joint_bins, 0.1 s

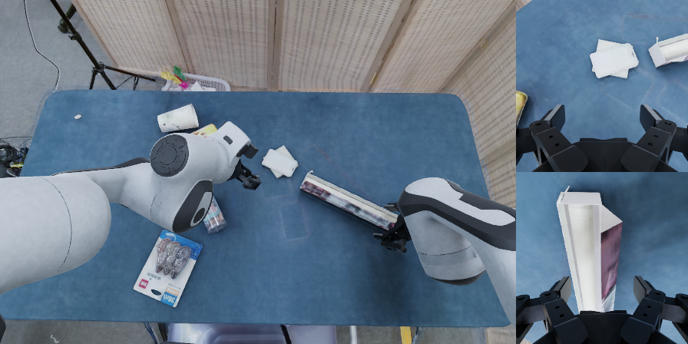R joints -56 11 42 -148 48 158 7, 451 -326 75, 24 34 -91, -91 39 -10, 72. L joints 28 20 -43 -139 11 177 -26, 553 45 128, 34 -30 -89, -66 -75 0, 85. Camera 242 -17 877, 37 3 -93, 8 -100 0

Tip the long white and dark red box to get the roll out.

128 128 128 128 128 128 128 215 137 132 124 129 129 126 136 255
